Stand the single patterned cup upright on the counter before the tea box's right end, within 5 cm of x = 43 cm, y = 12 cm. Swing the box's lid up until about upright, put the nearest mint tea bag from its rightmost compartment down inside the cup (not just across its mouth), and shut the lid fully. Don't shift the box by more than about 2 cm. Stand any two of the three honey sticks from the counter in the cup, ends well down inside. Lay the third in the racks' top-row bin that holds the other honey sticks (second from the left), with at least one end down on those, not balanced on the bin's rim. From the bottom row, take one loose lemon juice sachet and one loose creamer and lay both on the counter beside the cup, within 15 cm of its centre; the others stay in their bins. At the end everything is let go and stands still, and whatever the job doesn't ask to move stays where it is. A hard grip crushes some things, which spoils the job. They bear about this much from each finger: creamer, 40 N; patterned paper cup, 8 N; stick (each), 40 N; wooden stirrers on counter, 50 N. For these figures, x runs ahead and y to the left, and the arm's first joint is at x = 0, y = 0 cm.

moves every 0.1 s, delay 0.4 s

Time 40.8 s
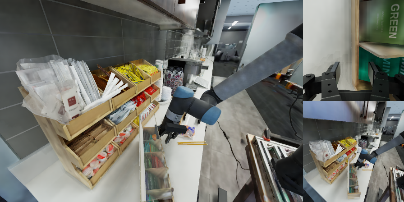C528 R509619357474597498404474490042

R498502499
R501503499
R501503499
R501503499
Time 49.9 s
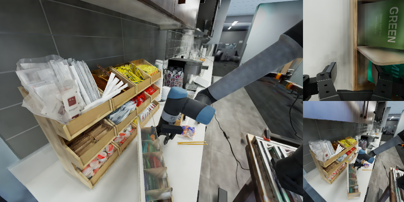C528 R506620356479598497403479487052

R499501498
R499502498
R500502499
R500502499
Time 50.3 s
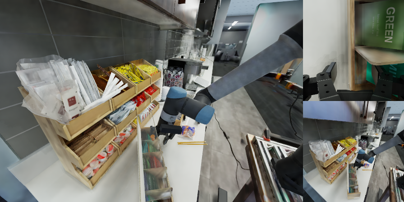C528 R505620356479598497403479487052

hold
hold
hold
hold
R501499500500500502500
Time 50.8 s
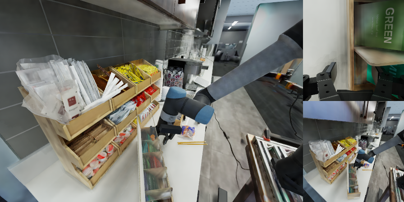C528 R505620355479598497403479487052

R502497500499500504500
R503496500499500506500
R503495501499500506500
R502496501500500504500
R501497502
R501498502
R501498502
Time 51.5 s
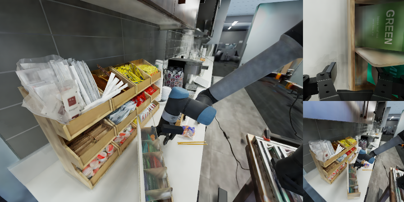C528 R506620355475597496404475487052

R500498501
R500498501
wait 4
R499502500500500499500
R499504500500500498500
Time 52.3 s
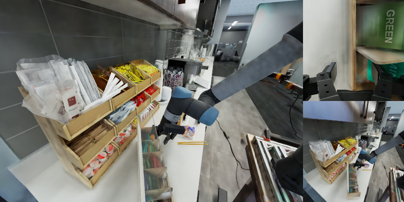C528 R506619355473596496405472487052

R498506500500500497500
R499507499500500497500
R497505498
R496503498
R495500498500500501500
R496499498
R497499498500500502500
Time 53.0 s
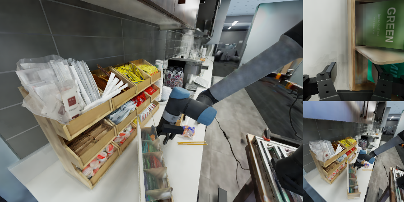C528 R506620356475597496404475487052

R497499499
R498499499
hold
hold
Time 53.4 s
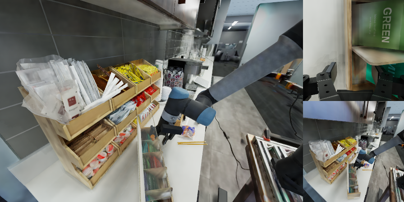C528 R504620355474596497404474487052

hold
R502499499499500501500
R505498499
R505492500499500505500
R504487500499500508500
R499480501499500514490
R495478501498500518490
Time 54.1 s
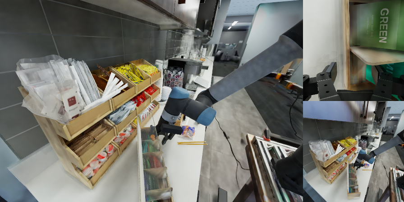C528 R504619355472596496405472487052

R491477501498500521471
R490479501497500521480
R488485500497500520481
R488490500497500520500
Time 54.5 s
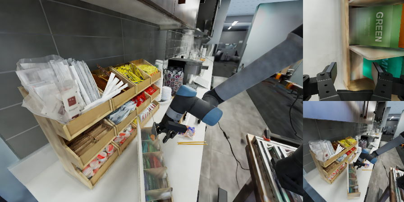C528 R505614355461592495409461488047

R490497499498500516500
R493500500498501512500
R496502500499501505500
R499503501
